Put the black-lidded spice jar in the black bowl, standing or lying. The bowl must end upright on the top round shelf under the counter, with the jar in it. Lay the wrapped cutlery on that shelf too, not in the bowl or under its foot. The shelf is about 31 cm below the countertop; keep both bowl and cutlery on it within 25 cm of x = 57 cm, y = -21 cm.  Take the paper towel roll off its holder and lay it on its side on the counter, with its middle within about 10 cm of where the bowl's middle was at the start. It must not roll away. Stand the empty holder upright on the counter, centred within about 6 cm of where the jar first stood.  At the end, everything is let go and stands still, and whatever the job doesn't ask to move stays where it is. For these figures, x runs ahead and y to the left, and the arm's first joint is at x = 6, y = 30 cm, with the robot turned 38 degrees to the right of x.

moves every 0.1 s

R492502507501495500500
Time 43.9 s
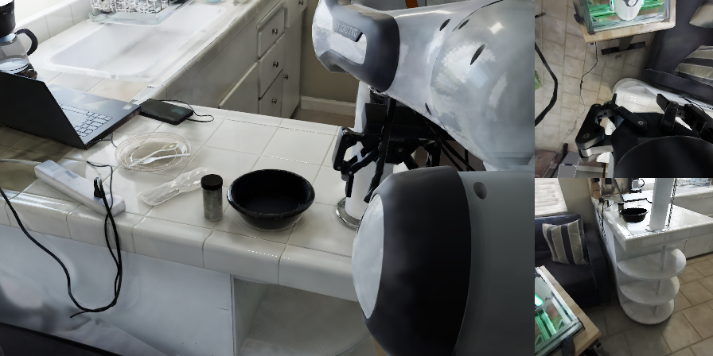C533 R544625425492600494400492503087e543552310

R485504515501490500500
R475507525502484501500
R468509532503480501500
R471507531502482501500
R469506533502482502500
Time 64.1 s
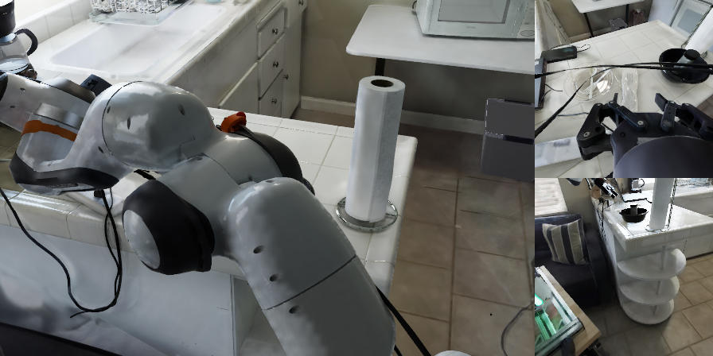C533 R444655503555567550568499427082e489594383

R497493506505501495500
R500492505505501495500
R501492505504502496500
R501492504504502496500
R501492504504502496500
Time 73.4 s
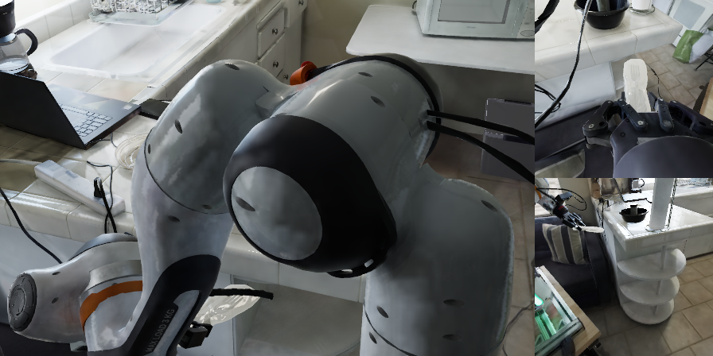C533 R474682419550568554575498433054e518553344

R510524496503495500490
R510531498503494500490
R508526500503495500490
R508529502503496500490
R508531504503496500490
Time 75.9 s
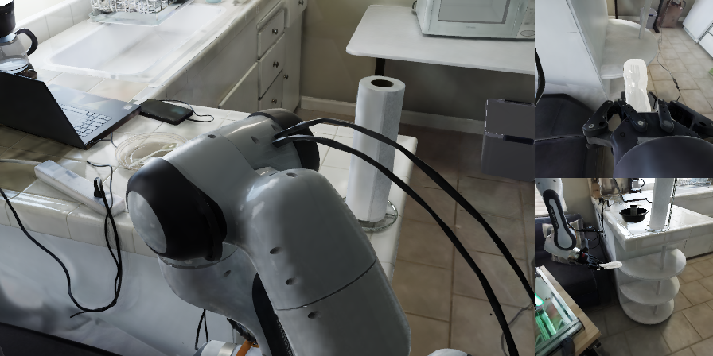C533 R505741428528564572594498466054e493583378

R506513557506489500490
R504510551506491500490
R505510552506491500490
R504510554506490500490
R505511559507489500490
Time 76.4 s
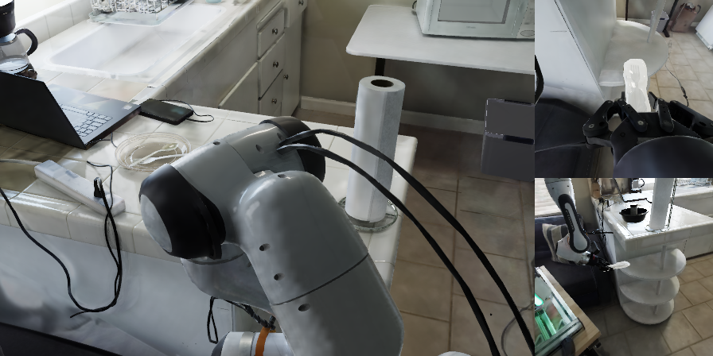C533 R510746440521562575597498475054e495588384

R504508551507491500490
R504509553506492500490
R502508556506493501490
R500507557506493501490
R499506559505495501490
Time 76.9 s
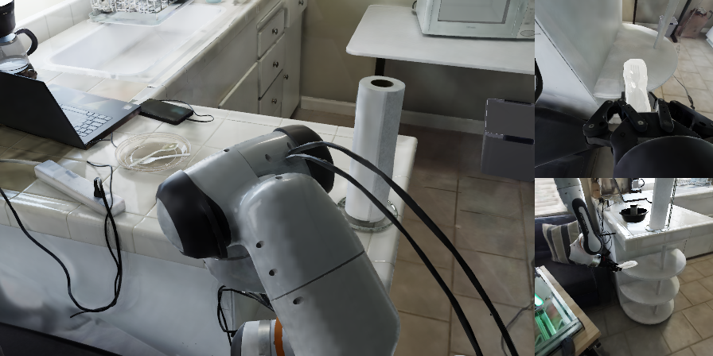C533 R515750455514560579599499483054e498595391

R498506555504496501490
R496505551504497501490
R494503542503497500490
R493503537503497500490
R493503534503497500490
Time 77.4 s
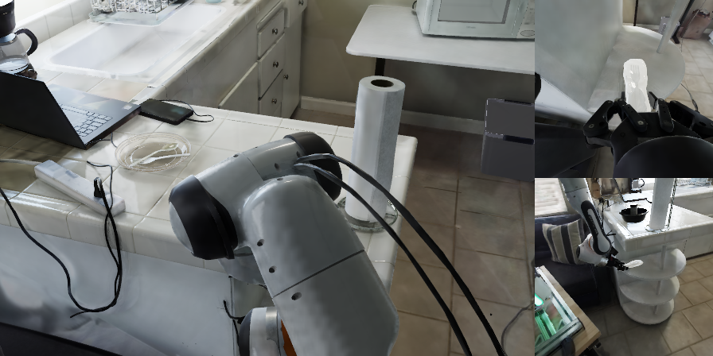C533 R517753465513559579599500483054e500599395

R493503533503497500490e497514505
R494502531503497499490e497514504
R493502529503497499490
R492500526503497500490
R491502522503496500490
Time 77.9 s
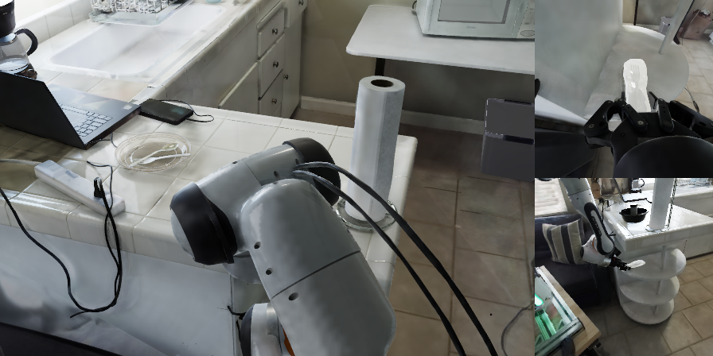C533 R517755470514559579599499483054e500603396

R491503520503497500490
R491505519503497500490
R491503518503497500490
R491500518503497501490
R491498518503498501490
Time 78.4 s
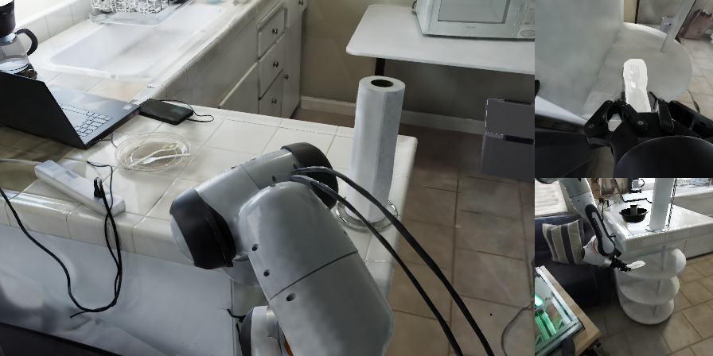C533 R517757470513559579599499484054e500605397

R491497518503498501490
R491496518503498501490
R492496517503498501490
R493497515503498500490
R496498510
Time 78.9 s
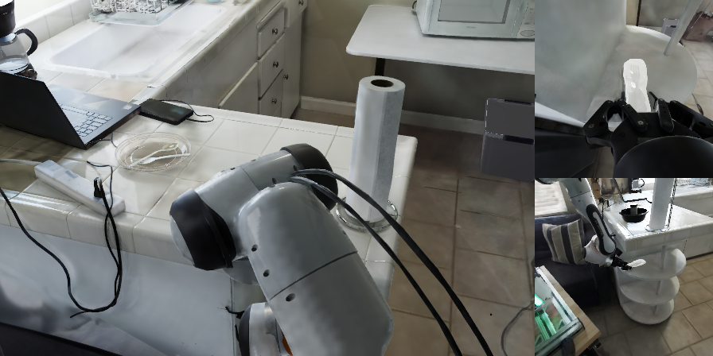C533 R516756473512558580599500485054e500605397

R499499505
hold
hold
hold
hold
hold
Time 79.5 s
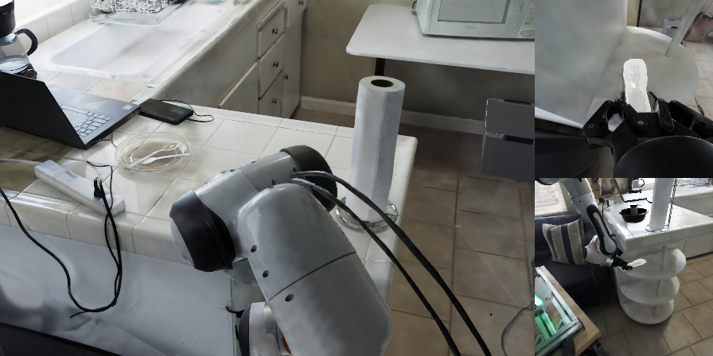C533 R515756475512558581599500486054e500606397

R500498500500499500522
R500498500500499500522
R500499500500500500522
R500499500500500500516
R500499499500500500508
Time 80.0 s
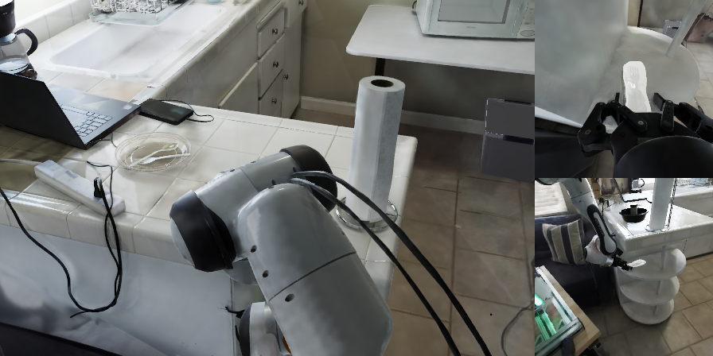C533 R515756475511558581599500487076e500606397

hold
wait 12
R498492487
R496486474
R492483462498503501500
R489480454496505501500
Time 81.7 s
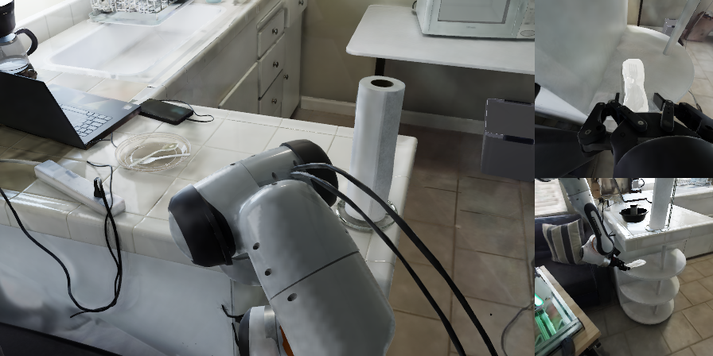C533 R515754468511559580599500486076e499602395

R488479451495508502500
R490482462496507501500
R491484462495508501500
R492485460493509501500
R491486455491511501500
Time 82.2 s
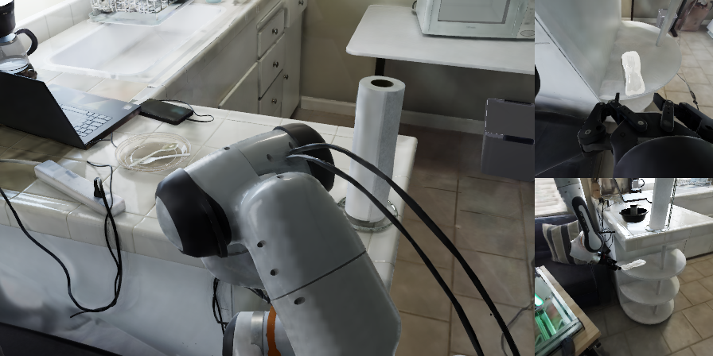C533 R511749453516564575597502478076e498593389

R492488463492509500500
R488478459490512503500
R486469453488516505500
R485455456486519509495
R484444462486520511495
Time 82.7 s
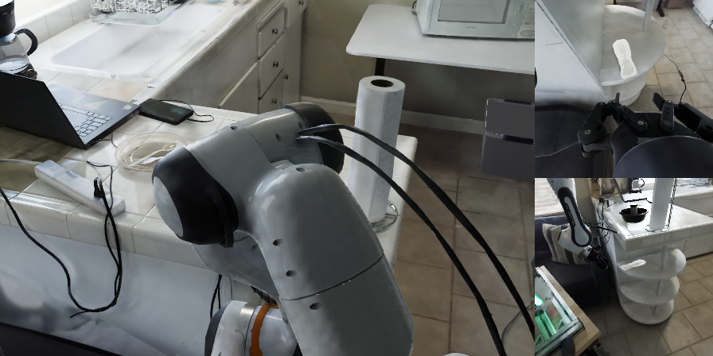C533 R507743439524573564593502463075e499583383

R487434474487520514490
R491428483488521515495
R493426489488521516492
R493425492488521517500
R492426493489521518492
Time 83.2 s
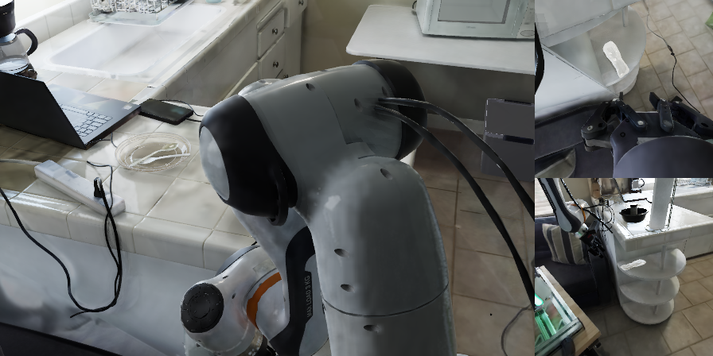C533 R503718432526586543577509436061e516562366

R492426493489520518495
R492428494490520518492
R492430495491520519500
R494433498492521518494
R496436501493521517500
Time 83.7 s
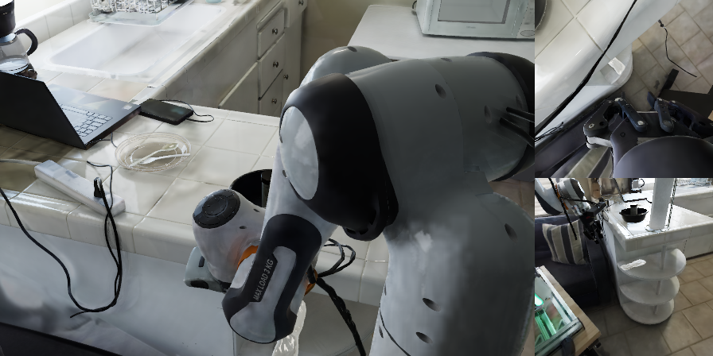C533 R502695431517595525553513416051e534552347

R498441504494522516500
R497446507495522515500
R499451512496523515500
R500455517497524514500
R501459523497525514500
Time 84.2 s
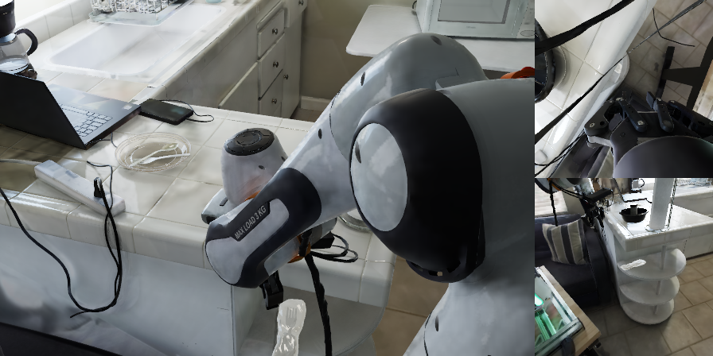C533 R504678433507598517525514404050e544550334

R502462526498526513500
R502464529498527512500e502500498
R503465530498528512500e499500501
R504466531498529512500
R505466532499529511500
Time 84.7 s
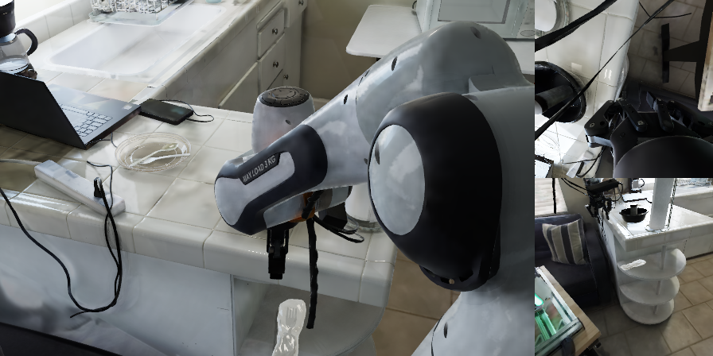C533 R508668440498599513492513401050e547550331

R505466532499529511500
R505465532499529511500
R506466532498529512500
R507466532498529512500
R508468532498529513500
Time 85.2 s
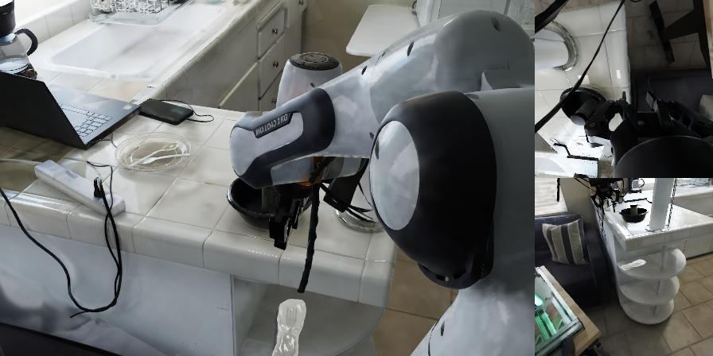C533 R512658447490599514458508409050e548550331

R508471531497529512500
R507475530497528513500
R507478530496528513500
R507482531495528513500
R508485531495528513500
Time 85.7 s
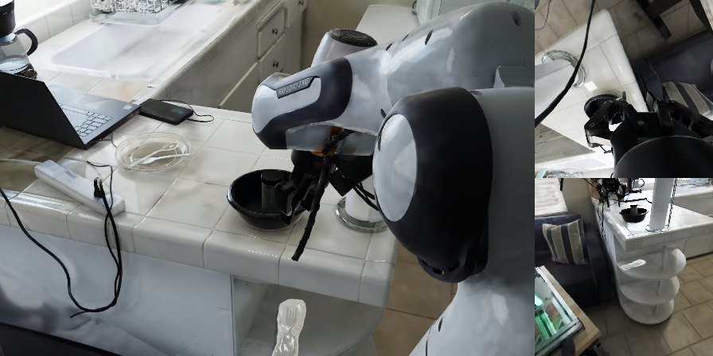C533 R516651453480597514431496428050e548550331

R508490531494527513500
R508493531494527513500
R508496530493527514500
R508498529493527514500
R509499529493526514500
